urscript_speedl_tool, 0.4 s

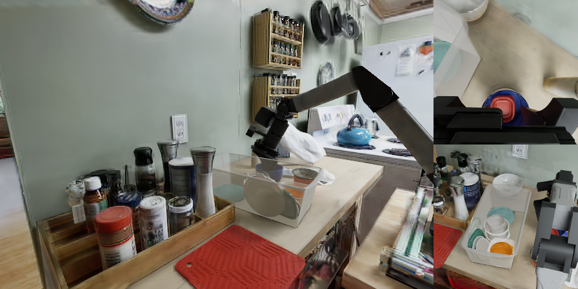R 197 273 791, -42 89 15, 25 -5 97, 74. Camera 312, 0 21 98, 100 2 0

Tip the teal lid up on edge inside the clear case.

speedl(in_tool([0.106, -0.021, -0.189, -0.16, 0.04, 0.20]), a=5)
rq_move(5)
